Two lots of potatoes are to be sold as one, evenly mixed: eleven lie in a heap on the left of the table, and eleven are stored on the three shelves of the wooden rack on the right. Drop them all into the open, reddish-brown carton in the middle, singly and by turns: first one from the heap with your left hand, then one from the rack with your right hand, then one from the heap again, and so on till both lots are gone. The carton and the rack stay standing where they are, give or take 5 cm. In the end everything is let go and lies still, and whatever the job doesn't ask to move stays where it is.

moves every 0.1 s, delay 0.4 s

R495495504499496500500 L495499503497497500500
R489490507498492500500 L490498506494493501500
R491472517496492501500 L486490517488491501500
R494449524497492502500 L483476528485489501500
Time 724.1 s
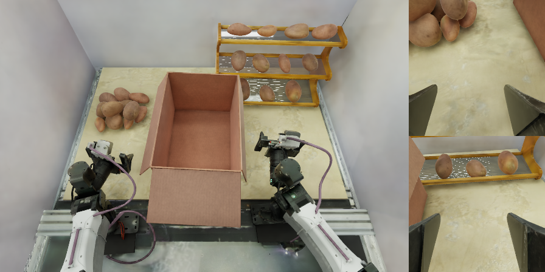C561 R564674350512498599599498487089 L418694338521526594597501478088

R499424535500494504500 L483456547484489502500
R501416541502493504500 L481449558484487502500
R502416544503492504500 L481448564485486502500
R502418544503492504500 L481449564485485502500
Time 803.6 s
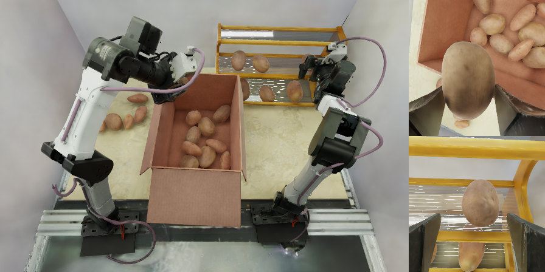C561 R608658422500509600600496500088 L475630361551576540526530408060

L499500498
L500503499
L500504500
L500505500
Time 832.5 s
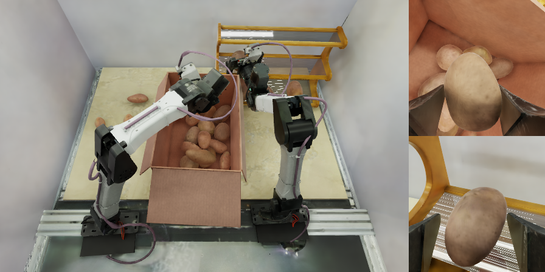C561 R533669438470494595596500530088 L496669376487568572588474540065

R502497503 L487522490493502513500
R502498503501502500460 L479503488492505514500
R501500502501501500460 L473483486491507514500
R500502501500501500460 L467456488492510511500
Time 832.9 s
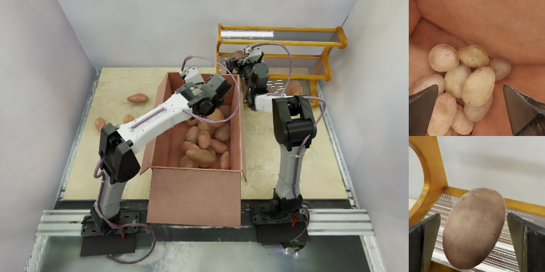C561 R534668439471493596596500529088 L498669377488566574587471540086

R500502501500500500460 L463436490493512506500
R500496501502500500460 L451433492493513503496
R500491501505500501460 L443438493492513502500
R498474496509498502490 L429463494487512503491
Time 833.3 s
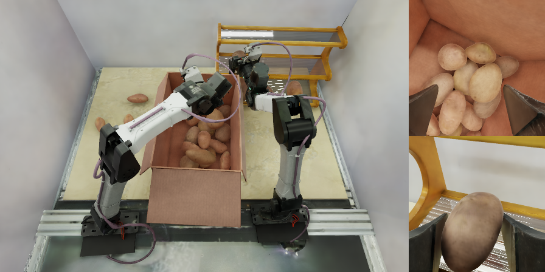C561 R534667439472492596596499528068 L495664375487568572591479536086

R495458491513496504490 L422485496482511504494
R504452483512495505490 L415515498476509506491
R512446475511493507490 L415529501474507506494
R523449467507492508490 L420543502472507506500
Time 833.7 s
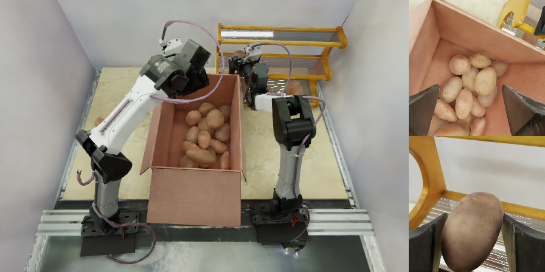C561 R534667440472490596596499528068 L480637377497566575592473528081

R531448462505491509490 L425552502471507505500
R539449458502492509490 L430562502470507505500
R538459454498492509490 L433573503468506504500
R532475446491490508490 L436587504466506504500
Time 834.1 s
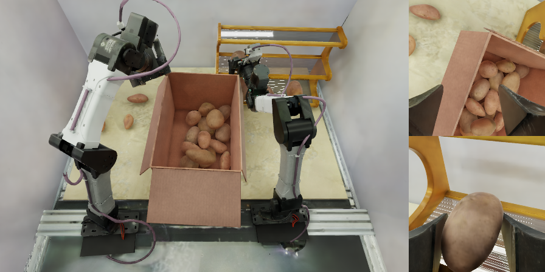C561 R534666436469490594595501532068 L450637380495577563593480532072

R527487440486489508490 L437593504465506503500
R529496430480492508490 L438593501466505501500
R533499422476496508490 L439588500469505500500
R527481418477503506490 L442587497471503497500
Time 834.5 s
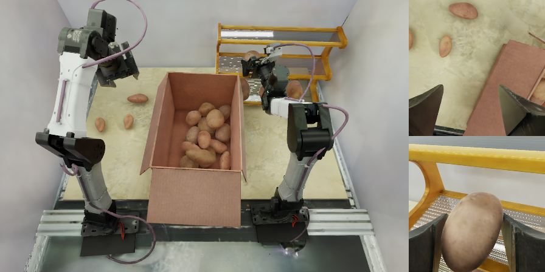C561 R549658427468490594594508533068 L425647382491587548593490535072

R519464418480508503490 L444586495473502496500
R493447426485510499490 L454578492476500494500
R475442434487511496490 L462569490480499493500
R459442449489511494490 L477552489484499493500
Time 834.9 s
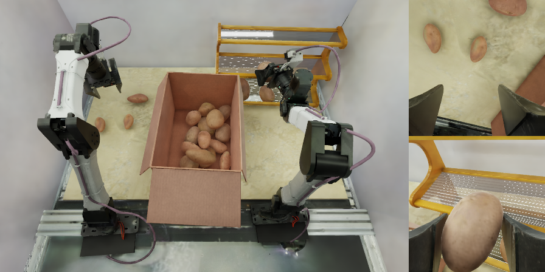C561 R562656408468507594593519531068 L403669385488596525593502537072

R451445456490511492490 L487540489487500493500
R442465466488509491490 L497529491490501494500
R437481473486508491490 L503524491491501494500
R441496479487506492490 L506521490491501495500
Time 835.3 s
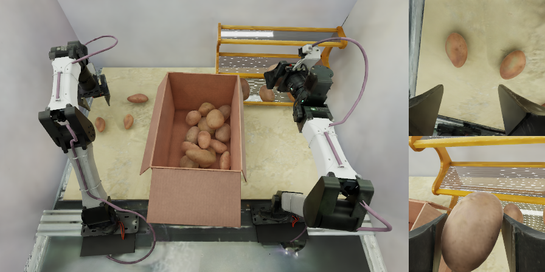C561 R555635389475516595596518522068 L387687384490599509592505539072

R448506483489505493490 L506521490491500495500
R469509486492506496490 L506521490491500495500
R484501489496506498490 L505521490491500495500
R498491494500506502490 L505520490492500495500
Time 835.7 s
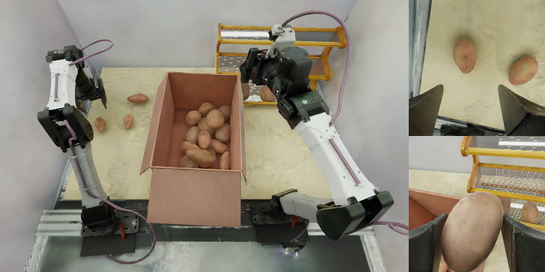C561 R531622381474523594596512524068 L385689384491599508592505539072

R505486496502505504490 L504514492493500496500
R506487497503504504490 L503506494496500498500
R505487497503503504490 L502502495
R504487497503502505490 L500499498
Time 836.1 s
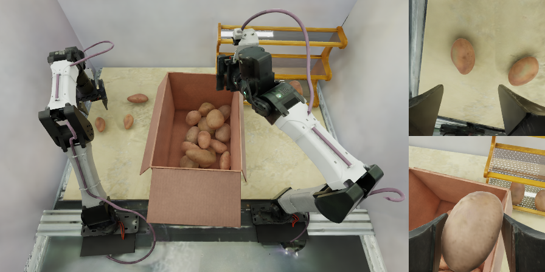C561 R517627377477536590597505523068 L386693383494600504592504538072

R503487497503502505490
R503487497503501505490
R503488497503501504490
R503488497503501503490 L500498500
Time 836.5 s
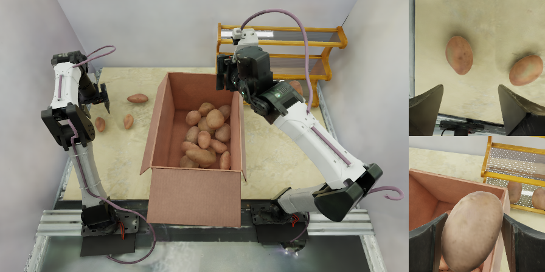C561 R517627377479535591598505521068 L387695382496600500592504538072

R502490497502500502490 L500497501
R501493499 L500496501
R500497500 L499496501
L499496501
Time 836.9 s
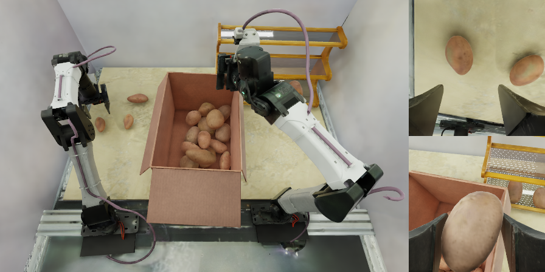C561 R518626377479535591598507520068 L387695381496600499592504538072

R499503501 L499496502
R499503501 L499496502
R499503501 L499496502
R499503501 L499496502
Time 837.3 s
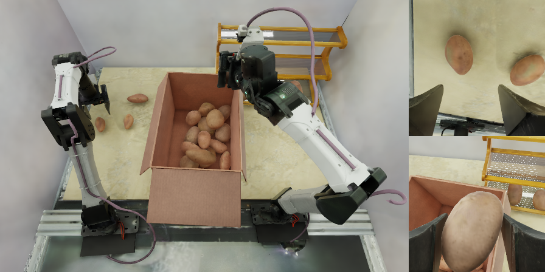C561 R518623376479532592598508520068 L387695381497600499592504538072

R499503501 L499496501
R499503501 L499496501
R499502501 L500497501
R499503501
R499502501
R499502501
R499502501
R500507499499503500490 L496507506502499499500
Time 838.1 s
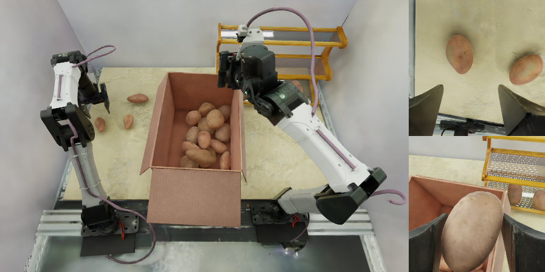C561 R518623376479532592598508520068 L387694381496600500592504538072

R500513498497507500490 L493514511504499498500
R490527493494508499490 L485530510503496497500
R479541487491509498490 L477547506500494495500
R465559481488507496490 L483550495497495495500
R459573477485507494490 L493549489496497496500
R460583475484507493490 L505544486494500496500
R463586474485507493490 L510528490496501496500
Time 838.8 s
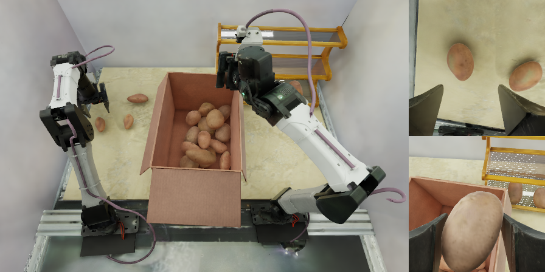C561 R515625375481533592598510517068 L384698383497600503591502541072

R474585473487507493490 L507508502502502498500
R481583473488507493490 L506502504503502499500
R491573476491506493490 L506500503
R496563480493506493490 L506499502
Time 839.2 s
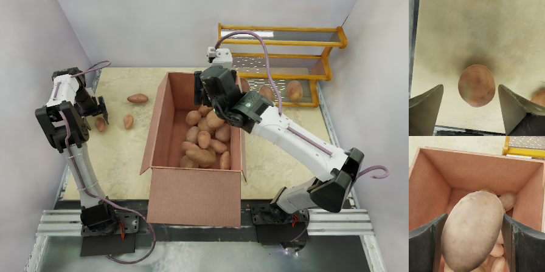C561 R498644367481547587598508517068 L381712376500600494589502545072

R502546485496505494521 L506499502
R504533490498505495521 L507500500
R508521494500504495521 L507500500500502498460
R513521494499503492500 L506499500500501498460
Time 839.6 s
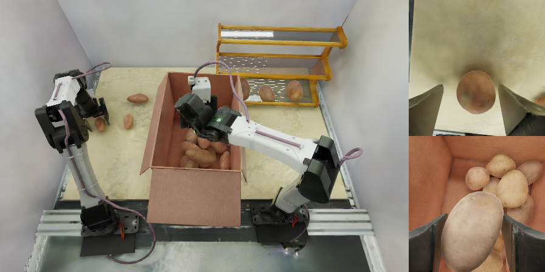C561 R491664360485557580599504516068 L381713377500600496589502545072

R520518495499502487500 L504499501500501499460
R525513496499501484500 L500499500500500500460
R529494503501500482500 L500499496498500499460
R533476509502498481500 L501498492496500499460
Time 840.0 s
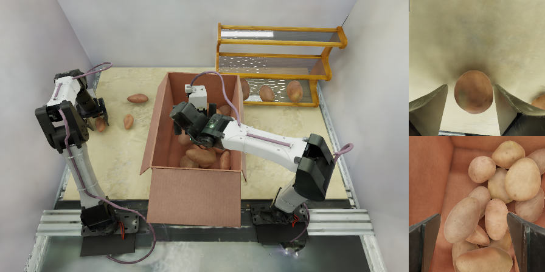C561 R488669358485558580599506514088 L382713378501600497590500544042

R536450520506498485500 L501489492496499499490
R541436527509498488500 L500480493497499500490
R551434528510497492500 L509463498500500501490
R556435526510496496500 L517448504504502502490
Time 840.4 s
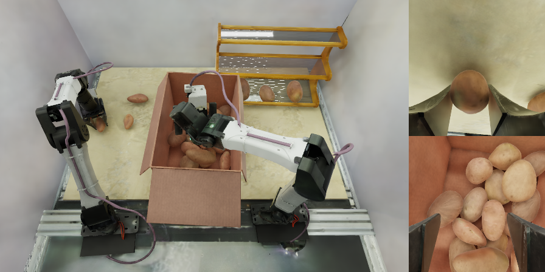C561 R489668358486558581599502515088 L383713378501600497590500543042

R565451524508495499500 L533432503508503502490
R569463524508495502500 L546421501512503502490
R574480524508495503500 L554418495514502501490
R576496523508495504500 L558421491514501500490
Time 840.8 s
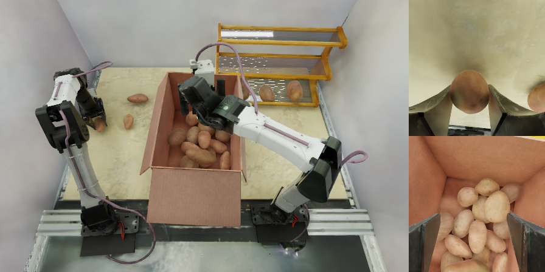C561 R500644370487547587599498516088 L384708377502600495591500542042

R575512523508495502500 L558429489514500499490
R573518526509496502500 L557436489514499498490
R569529526510496500500 L557438491516499498490
R565537526511496498500 L556435494519498498490
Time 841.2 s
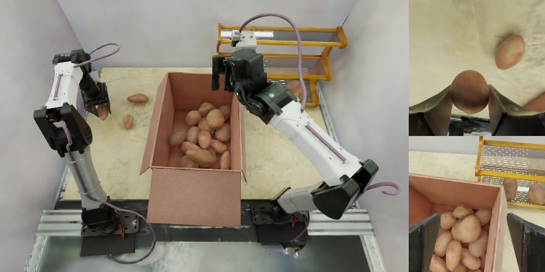C561 R526629380487533593599505512088 L400681378499599513594497534042

R560547525511496496500 L557430496523498499490
R556550524511496495500 L556427499526497499490
R554553525512496495500 L556428501529495500490
R554559526511497494500 L556430504530494500490
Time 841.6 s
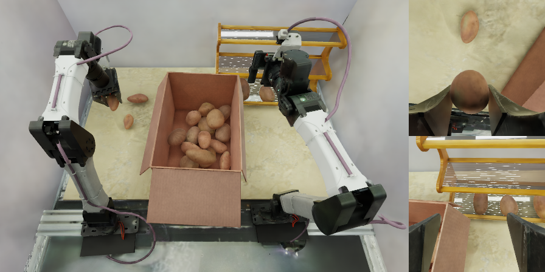C561 R554634390492524597600507506088 L420661375501596528596490528042

R554566524509498494500 L564444507528494500490
R553566522508499494500 L571455512527496499490
R551569521506500496500 L569479512520496500490
R549573519503501497500 L566497514515496502490
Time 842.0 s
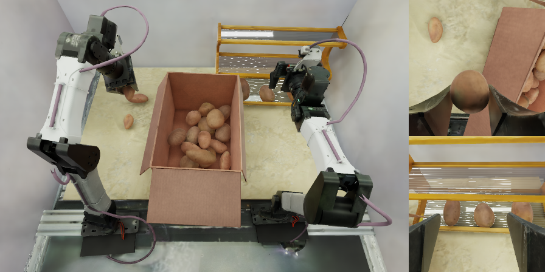C561 R575649398496515599600504503088 L441640372505585552597483518042

R539570517501501498500 L545504517511494502490
R531564515499500499500 L529504518509493501490
R518542512 L512500520508492499490
R512522511502499498500 L503499521507492499490
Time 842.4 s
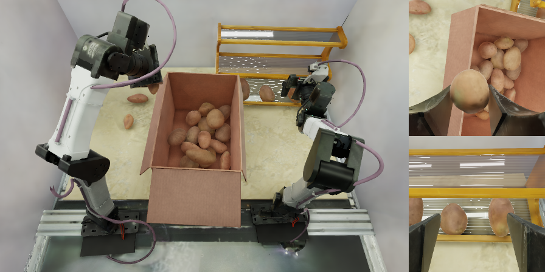C561 R592668406500511599600501500088 L462629368510574566598480508042

R505507505502499498500 L502500520505493499490
R502504501 L502500518505494499490
R500507498 L502499518505494499490
R500511496 L502500518505494499490
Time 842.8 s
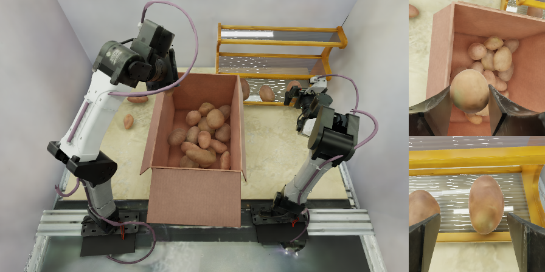C561 R603689412502514599600502498088 L471630367509572569598482507042

R500513495497499500500 L502500516504495499490
R500514495496499500500 L503502513503496500490
R500513495496499501500 L502504509
R500512495497500501500 L501502505
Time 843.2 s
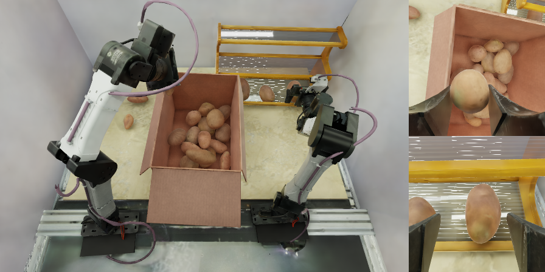C561 R603687413502510600600501498088 L471630368508571570598481508042

R499510496497500501500 L500498501
R498510496497500501500 L499497499
R498508496 L499497498
R498507497 L499497498
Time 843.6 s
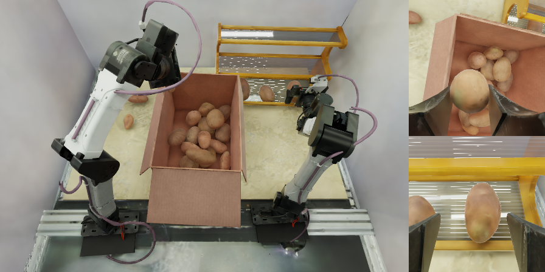C561 R603688413501510599600500499088 L472631372504569573598482512042

R498506497 L499498498
R499505498 L499499498
R499503499 L499501498
L499501498
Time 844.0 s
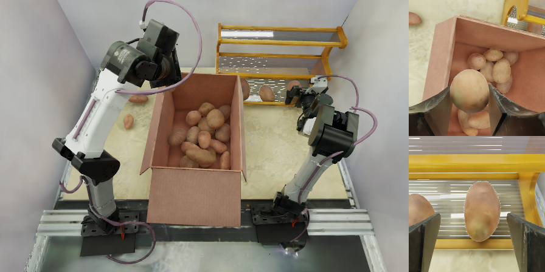C561 R603689413501511599600500499088 L472630372505568573597481512042

L499501498
L499502498
L499501498
L499501498
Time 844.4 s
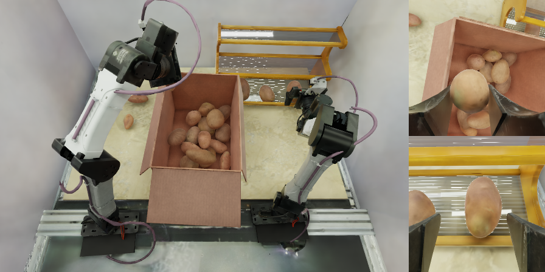C561 R603690412501513599600501499088 L472630372505568574597481512042

R506499504503504499500 L503503502501498500490
R512499509506507497500 L507505507503495499490
R513522513503508498500 L520520510503494501490
R513541516500508500500 L533535511502494503490
R510532525501506500500 L543557510500495506490
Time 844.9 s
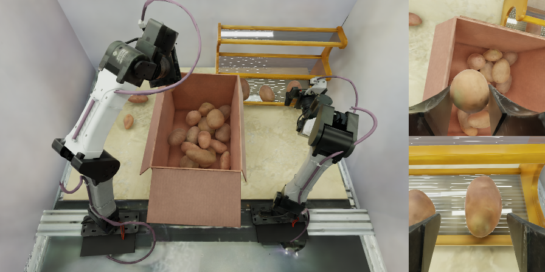C561 R603691412501513599600501499088 L472630372504568573597481512042

R507512534504503498500 L547571511499495507490
R503499533504502499500 L538585510497495509490
R500497529503501500500 L530587510497494510490
R499496520 L518577507498495509490
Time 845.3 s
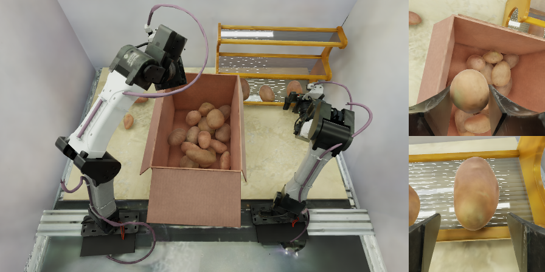C561 R607704414507516599600500493088 L478637373500568574598484515042

R498496513 L512565506499495508490
R498495509 L506547503500496506522
R498495508 L504533503500497504522
R498495508 L500521500500498504521
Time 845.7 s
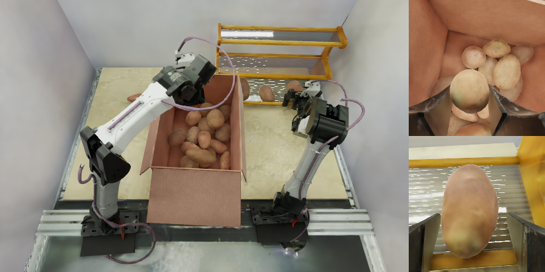C561 R608705422507513599600499493088 L487663374490573568598497518042

R498495508 L497517497499499505500
R498495507502501501460 L493510493498501508500
R499495505502501501460 L492504491497502511500
R500496503501501501460 L494481491499506510500
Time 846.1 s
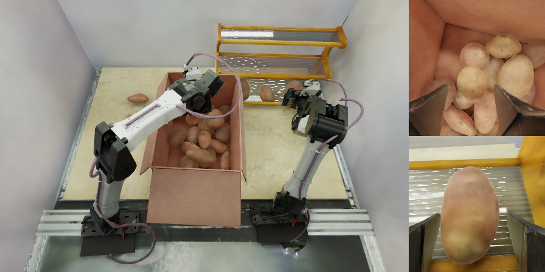C561 R608705422508513599600499492088 L488672375486573567598500520063

R501497502501501500460 L497458492501510509500
R501491503504500499460 L496434497505513503500
R502484504506500497460 L491422500506515499500
R502475504510500496490 L469431503504514497500
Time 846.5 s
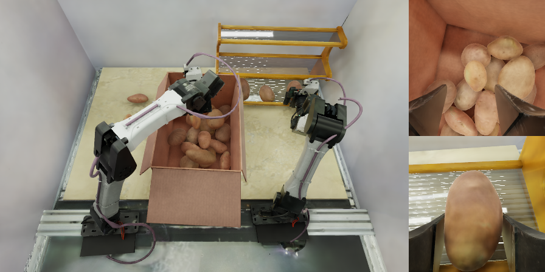C561 R607704424508513599600500492068 L488671374484573566598503519063

R503466505513500495490 L450437506502514494500
R503463504514500494490 L424457510499510494507
R503460504514500494490 L412470511498509494507
R502461503514500494490 L413495512497508495509
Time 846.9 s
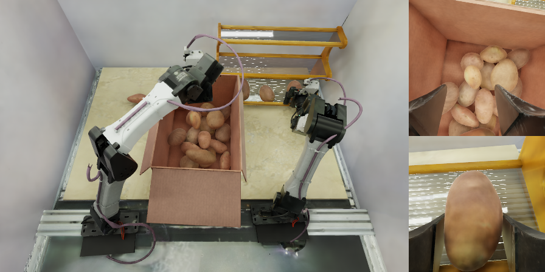C561 R607704424509513599600500491068 L489648376496566575600498507063

R502462503513499494490 L420513516498508496500
R502462503513499494490 L432539517497508499500
R501463503513499494490 L441553518497509500500
R501463503513499495490 L453564517497510501500
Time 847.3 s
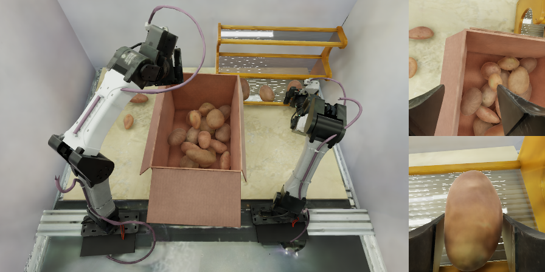C561 R608704424509512599600500491068 L459636380500567574599492507070

R501463503513499495490 L461568517499510502500
R501465503512499495490 L467571514499509502500
R501469502510499495490 L468573511499508502500
R500480500506499497490 L473565507499506501500
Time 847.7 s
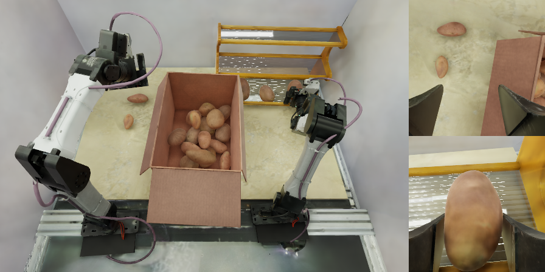C561 R608704424509511599600500491068 L435650382497573568599494510073

R499491499501499498490 L478562505498505501500
R497501490492498500490 L488549504498505500500
R495508481484497502490 L494542502497505499500
R492505464475497503490 L499528501498504498500
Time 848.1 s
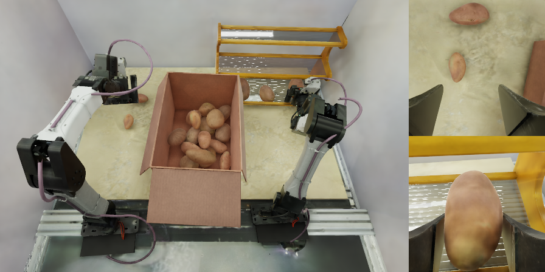C561 R608700425509505599600498491068 L421675383496579561600499508073

R492501451470497504490 L501517500499504498500
R488500439465496505490 L503513499499503498500
R487504431462496506490 L504513498498503498500
R485502429462497506490 L504514497498503498500
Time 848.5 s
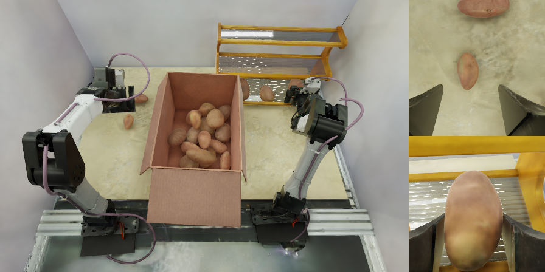C561 R607700422508511599600499492068 L416688383495581559600501507073

R481501427462497507490 L504514497498503498500
R467488433469496505490 L503513496498503498500
R457471441476496503490 L502510497
R454458456486495499490 L501504499
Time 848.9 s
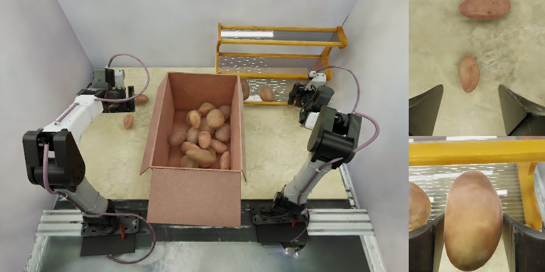C561 R604689407506535593600499494068 L416688384496580560600501506073

R452452470492494497490
R463466481495494498490
R477482486495497499490
R490499489493499500490
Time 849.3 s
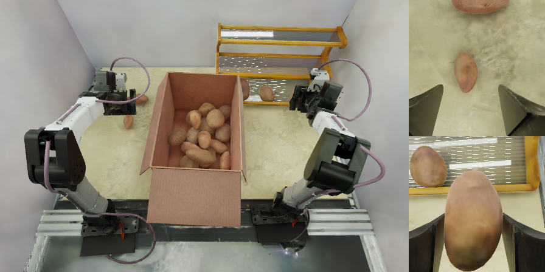C561 R594678391503552585600500497068 L416692383499581558600499503073

R497507491492501500490
R498505494493500500490
R498502496495500500490
R498500498496500500490
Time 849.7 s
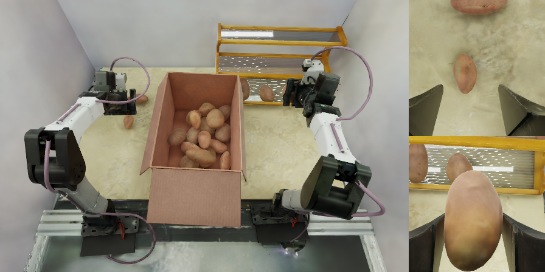C561 R584667387499550586600497503067 L417691383499581559600499503073

R498499499497499500490
R498499499
hold
R499504499
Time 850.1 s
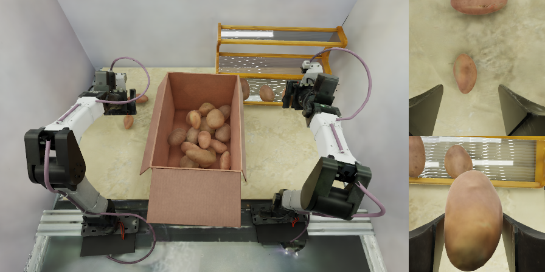C561 R585668386500554584600497502067 L417691383499581559600499503073

R499504499
R500503500
R500502501
hold
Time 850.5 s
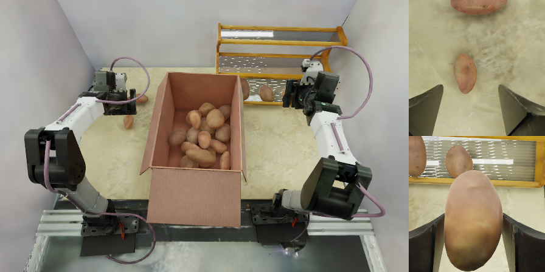C561 R584667386500554584600497502067 L417691383499581559600499503073

R500501502
hold
R498501495497503499490 L499502499499499500500
R497500488495507498490 L498504499498499500500
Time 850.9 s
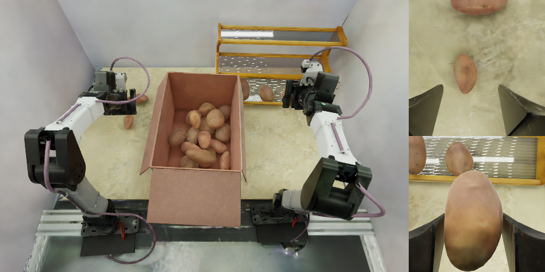C561 R584668385500555583600497502067 L417691383499581559600499503073

R485486481495508496490 L496510500497499501500
R475472475497509494490 L495515501495499501500
R462451471501508493490 L493524503494499501500
R456436469505508492490 L493528506494499501500
R454434468506508491490 L494529508496499501500
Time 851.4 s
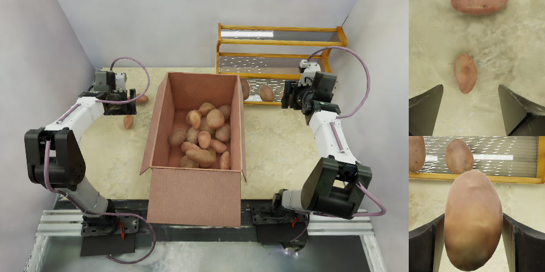C561 R582669384502559581600495502067 L416692383499581558600499503073

R455440466506510491490 L495527509498499501500
R455451465504511492490 L497523509
R455457465503511492490 L498522507501500500500
R450468466502510493490 L499521503
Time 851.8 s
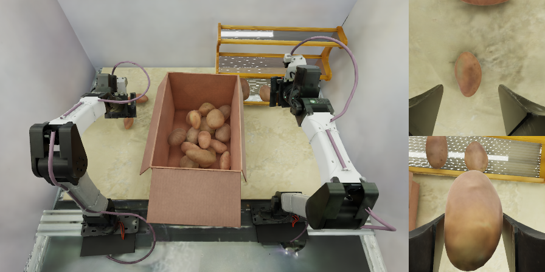C561 R563651378502554584599487505067 L414701382498586551600499505073

R445479469501510493490 L499520502500500500500
R441506470497509492490 L500515502
R440524470495509491490 L500511502500501501500
R450544469493510490490 L500507503
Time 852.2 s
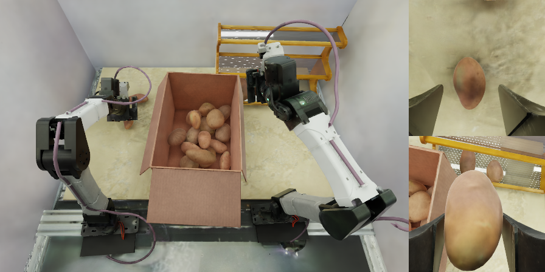C561 R540632369500547588598483510067 L414707383498586550600499506073

R458554470493510490490 L500505503
R473563470493511489490 L500505502
R484566472494511488490 L500504502
R499562476496511487490 L500504502
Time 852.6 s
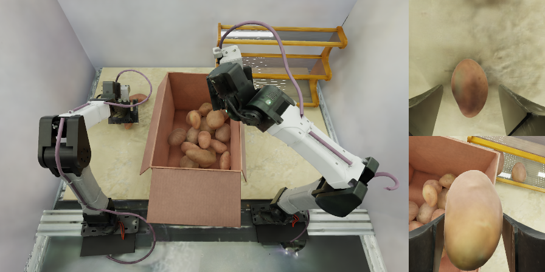C561 R511635358495552585596479518067 L414710383498587550600499506073

R510561480497510485490 L500504501
R520547487499509485522 L500504501500500500460
R524534492501508485522 L500502501500500500460
R525518497503507486521 L500501500500500500460
